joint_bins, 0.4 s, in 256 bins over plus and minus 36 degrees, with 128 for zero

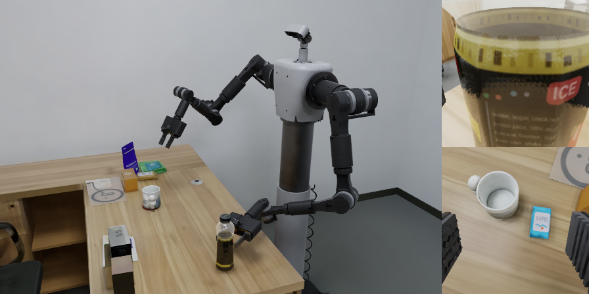R joints -50 75 66 -98 26 93 10, 648 -214 304, 53 19 -83, 33 -95 0, 58. L joints -88 -76 141 -82 76 82 -110, 557 451 116, 81 58 -14, 58 -81 0, 80. Camera 1035 1673 983, -32 -88 -34, -94 35 0

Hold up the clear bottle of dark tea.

128 128 128 128 128 128 128 186 125 129 126 131 125 125 127 127
